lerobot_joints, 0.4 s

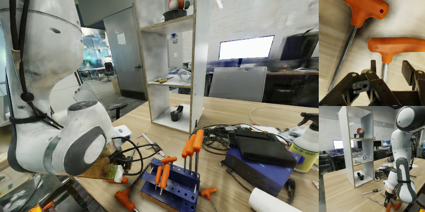R joints 12 35 -8 -158 -19 203 0, 359 68 38, 14 7 -99, -43 90 0, 41. Camera 203 -278 479, 73 53 -42, 55 -83 -8
{"j1.pos": 12.4, "j2.pos": 34.7, "j3.pos": -7.6, "j4.pos": -158.1, "j5.pos": -19.3, "j6.pos": 203.5, "j7.pos": -0.4, "grip.pos": 49}

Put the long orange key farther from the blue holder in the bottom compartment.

{"j1.pos": 12.8, "j2.pos": 39.0, "j3.pos": -7.6, "j4.pos": -155.6, "j5.pos": -18.6, "j6.pos": 205.3, "j7.pos": -0.5, "grip.pos": 50}
